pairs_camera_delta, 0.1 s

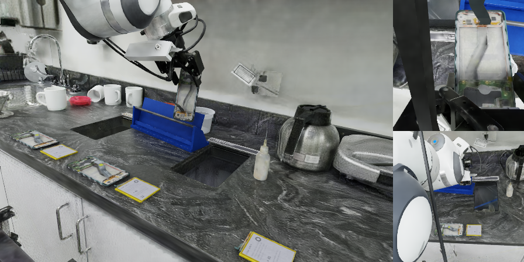R -27 -140 728, 32 65 69, -83 -17 54, 75. Camera 324, 7 -94 -34

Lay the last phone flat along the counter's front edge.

position x=-13 y=+16 z=-36 rotation rx=-6.7 ry=-6.2 rz=-2.4 grip=-39
